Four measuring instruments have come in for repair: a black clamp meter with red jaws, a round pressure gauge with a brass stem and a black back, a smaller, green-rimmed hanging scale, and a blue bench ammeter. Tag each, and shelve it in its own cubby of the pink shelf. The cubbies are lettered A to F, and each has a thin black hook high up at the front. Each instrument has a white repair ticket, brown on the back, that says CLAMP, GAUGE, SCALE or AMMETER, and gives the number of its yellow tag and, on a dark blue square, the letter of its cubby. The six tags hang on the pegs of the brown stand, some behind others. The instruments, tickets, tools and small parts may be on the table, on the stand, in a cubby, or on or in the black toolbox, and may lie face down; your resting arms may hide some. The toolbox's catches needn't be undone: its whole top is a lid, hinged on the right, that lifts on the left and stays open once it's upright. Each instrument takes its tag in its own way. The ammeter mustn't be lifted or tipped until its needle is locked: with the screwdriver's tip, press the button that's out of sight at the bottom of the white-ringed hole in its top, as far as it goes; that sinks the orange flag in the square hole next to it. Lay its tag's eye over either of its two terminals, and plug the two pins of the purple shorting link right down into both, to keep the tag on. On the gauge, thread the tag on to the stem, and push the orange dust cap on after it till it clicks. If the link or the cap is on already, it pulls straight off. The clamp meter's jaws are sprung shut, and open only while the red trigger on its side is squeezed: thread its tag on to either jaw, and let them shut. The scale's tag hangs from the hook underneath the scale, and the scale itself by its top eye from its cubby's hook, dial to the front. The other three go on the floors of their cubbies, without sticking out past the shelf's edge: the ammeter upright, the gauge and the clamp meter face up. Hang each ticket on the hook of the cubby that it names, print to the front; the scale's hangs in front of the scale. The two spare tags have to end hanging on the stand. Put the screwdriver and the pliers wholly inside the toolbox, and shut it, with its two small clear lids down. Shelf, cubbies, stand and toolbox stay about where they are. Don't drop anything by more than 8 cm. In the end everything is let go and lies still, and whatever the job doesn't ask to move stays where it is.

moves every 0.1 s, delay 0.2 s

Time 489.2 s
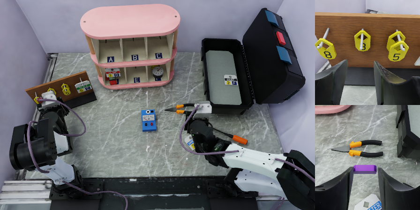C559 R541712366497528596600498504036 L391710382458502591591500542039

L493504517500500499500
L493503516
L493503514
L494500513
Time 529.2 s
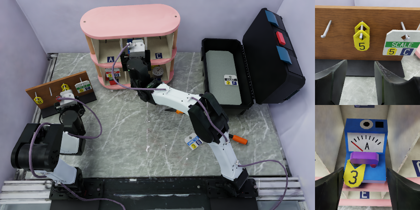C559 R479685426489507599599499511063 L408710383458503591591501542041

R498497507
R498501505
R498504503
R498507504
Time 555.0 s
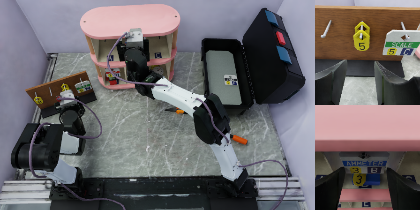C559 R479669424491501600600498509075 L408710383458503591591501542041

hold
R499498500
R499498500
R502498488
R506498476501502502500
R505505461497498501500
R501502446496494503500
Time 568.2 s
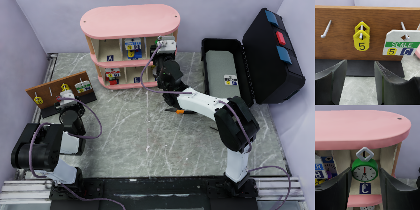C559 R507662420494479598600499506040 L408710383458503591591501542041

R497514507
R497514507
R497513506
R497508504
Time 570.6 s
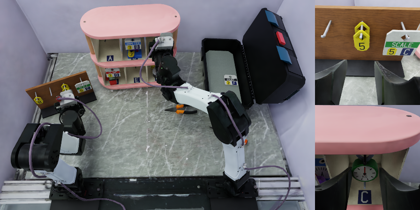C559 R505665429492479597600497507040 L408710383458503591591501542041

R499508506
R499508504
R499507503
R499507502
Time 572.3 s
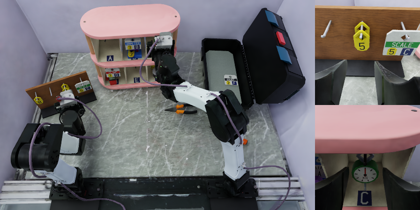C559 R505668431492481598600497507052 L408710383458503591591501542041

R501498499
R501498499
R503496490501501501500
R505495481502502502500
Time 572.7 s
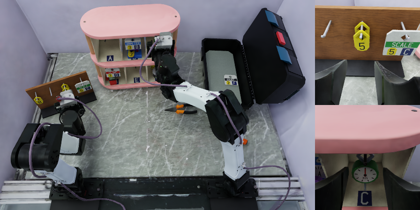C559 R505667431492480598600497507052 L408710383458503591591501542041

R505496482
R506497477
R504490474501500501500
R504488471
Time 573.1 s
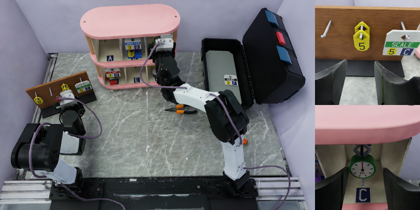C559 R506670429494480598600497505052 L408710383458503591591501542041

R504487473
R504488480
R504492483501500500500
R503496483
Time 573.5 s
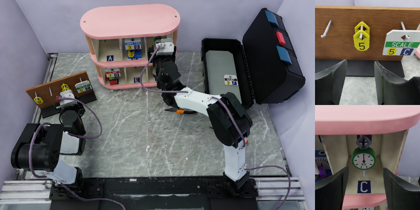C559 R506668423494479598600499506052 L408710383458503591591501542041

R503496482499500498500
R502494480
R502492480
R503494483
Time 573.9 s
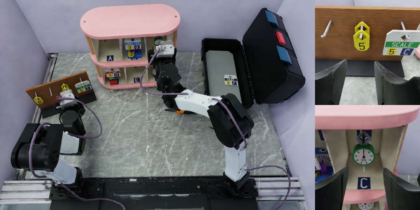C559 R506669421493480598600498506052 L408710383458503591591501542041

R504495486
R504496489
R504495490
R503494490
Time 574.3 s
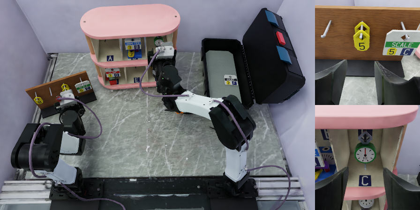C559 R506669420493480598600497506052 L408710383458503591591501542041

R503494490
R502494491
R501496494
R500500498
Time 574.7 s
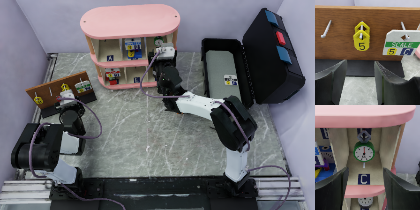C559 R507667417493480598600498506052 L408710383458503591591501542041

R500504501
R500505501
R499505501
R499505501
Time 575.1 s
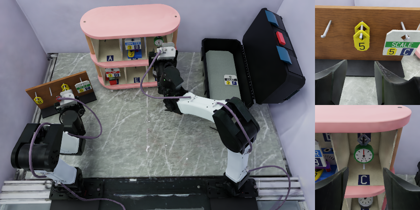C559 R507666417493479598600498506052 L408710383458503591591501542041

R499504501
R499504501
R499503501
R499503501
R499503501
R499503501
R499503501
R499503501
R500503501
R499503501
R499503501
R500503501
R500503501
R500502501
R500502501
hold
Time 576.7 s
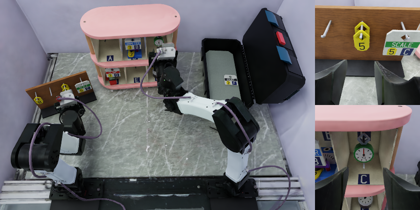C559 R507667417493480598600497506052 L408710383458503591591501542041

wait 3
L498500505501501500500
L496500511
L495500517
L492496520503501499500
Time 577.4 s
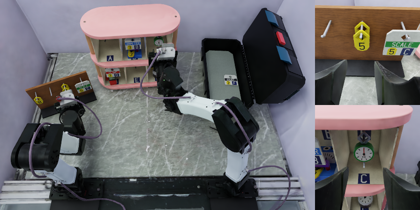C559 R507667417493480598600497506052 L408712383458504591591501542041

L494492517504501499500
L495492515504501499500
L496492514504501499500
L496493514504501499500
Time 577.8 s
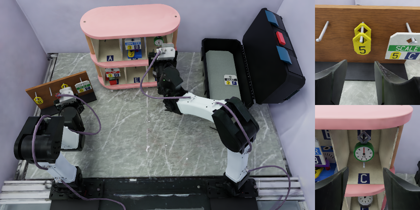C559 R507667417493480598600497506052 L406712387458504591591501542041

L496494511504501499500
L496494510503501499500
L496493511503500499500
L495492513504500500500
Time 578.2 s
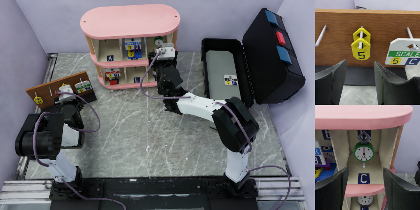C559 R507667417493480598600497506052 L405712390458504591591501542041

L495495512
L496498508
L497495506
L499492505503501499500
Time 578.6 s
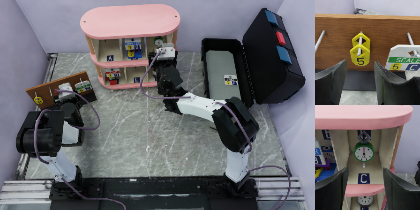C559 R507667417493480598600497506052 L404713392457504590590501543041

L499492505503501499500
L499493505503501499500
L498492505503500499500
L499493504
L500496502
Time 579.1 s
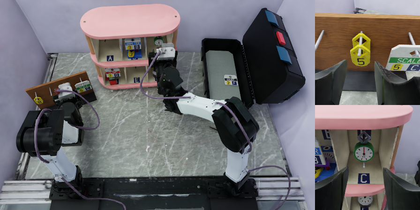C559 R507667417493480598600497506052 L403712392458503591591500542041

hold
hold
hold
L500499500500500500460
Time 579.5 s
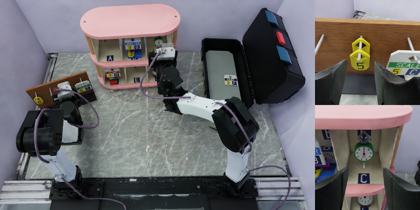C559 R507667417493480598600497506052 L403711393458502591591499542041

L500499500500500501460
L500499500500500501472
L500499500500500501473
L500499500500500501473
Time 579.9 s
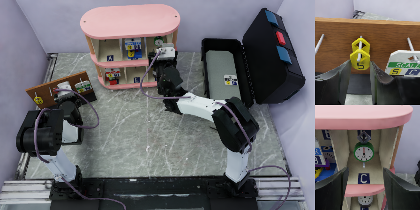C559 R507667417493480598600497506052 L403711393458502591591499542027

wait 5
L500498499
L500496499499500500490
L500494498
L501492496
L501495496499500500490
L502501494
L504502492
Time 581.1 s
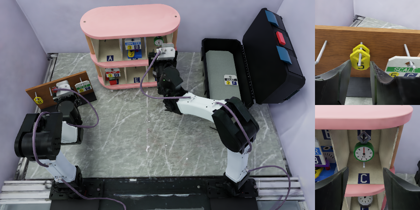C559 R507667417493480598600497506052 L404707393458500591591498542027

L504502492
L504502489
L504501488
L504501489
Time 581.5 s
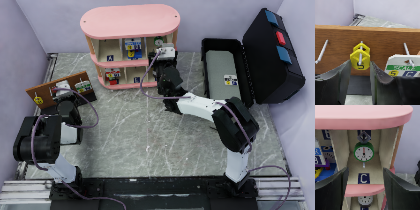C559 R507667417493480598600497506052 L404707391458501591591499542027

L504501489
L504501489
L504502489
L504503489
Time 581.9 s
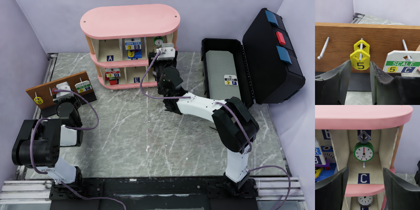C559 R507667417493480598600497506052 L405707390458501591591499542027

L504505488
L503506488
L502507490
L500507493
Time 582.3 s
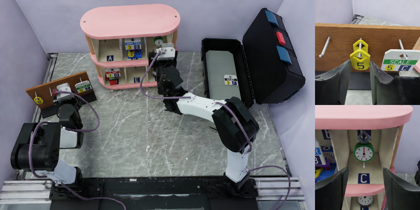C559 R507667417493480598600497506052 L406706388459500591591498541027

L500509494497498500490
L499509494497499500490
L500509494497499500490
L500508494497499500490
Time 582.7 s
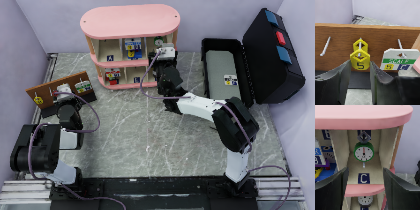C559 R507667417493480598600497506052 L407705387459499591591498541027

L500505496
L500503498
L499502499
L500503500
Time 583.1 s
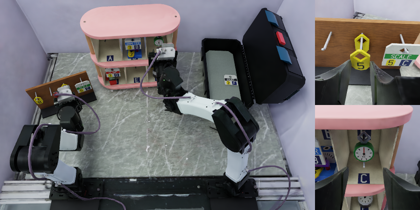C559 R507667417493480598600497506052 L407707386458500591591499542027

L500503500
L500503500
L500502500
L500502500
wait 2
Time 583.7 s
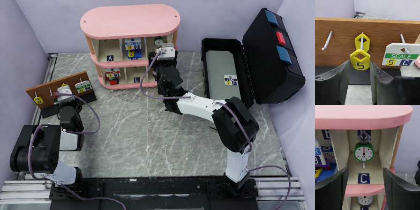C559 R507667417493480598600497506052 L406707386458501591591499542027

hold
hold
R508511496493499501474 L504504489497497500490
R517521493486498502474 L509509477494495501490
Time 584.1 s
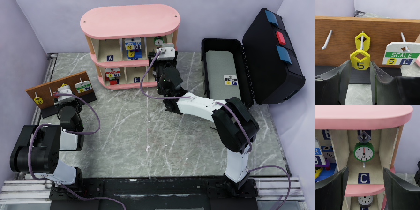C559 R507668417493480598600497506052 L406707386458502591591499542027

R536530488477498503481 L531501486495498501490
R554529485472499504500 L548491502497500502490
R569527487469502505500 L560485518497502502490
R573533488467504504500 L563480526498502502490
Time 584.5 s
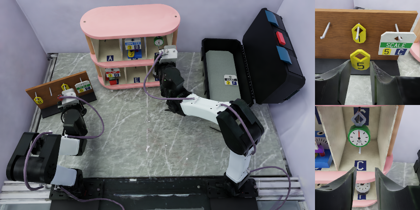C559 R514675415493497600600497507027 L416707382460504592592501540027

R571545490463503501500 L563480527498502502490
R570557490460502499500 L565485526496503503490
R569555492459502499500 L568486527496504503490
R566543494462502502500 L570485528496505503490
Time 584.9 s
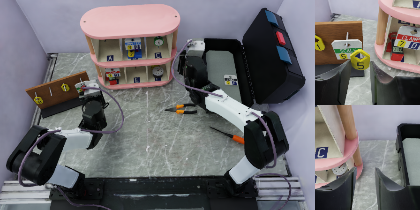C559 R539683414501526597600500499027 L439699391469502595595501531027

R563533498465502504500 L571485528496506503490
R561536501464501504500 L571486527496507504490
R562544504462502503500 L571486527496507504490
R563545504462502502500 L572487527496506504490
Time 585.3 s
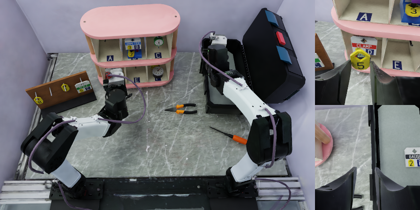C559 R566692417507558581600500491027 L466690400479502598598503521027

R563538513468503502500 L571487527497505504490
R563531520474503502500 L571488526497505504490
R554528524484502502500 L570487525497505503490
R544529524491502502500 L571485526498506502490
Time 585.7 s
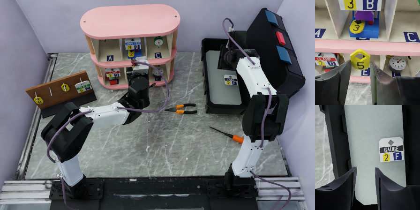C559 R588703426512578561599499483027 L490683409487501599599503513027

R526531515494500501500 L549489529499503501490
R513529514496498501500 L527496531500500500490
R506525512498497501500 L507505523
R505523512499497501500 L500508516
